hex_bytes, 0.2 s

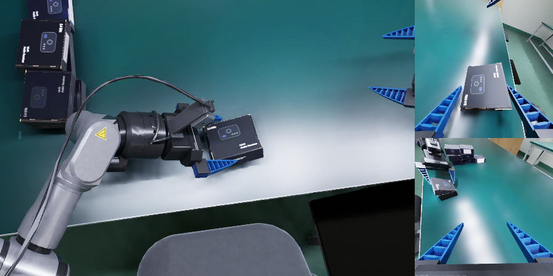R 338 890 337, -71 64 29, 28 -12 95, 100. L 32 984 205, 85 51 9, 27 -28 -92, 100. Camera 1037, 0 98 21, 100 0 0

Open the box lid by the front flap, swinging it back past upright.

8008008008008008000017F67FE800800800800000
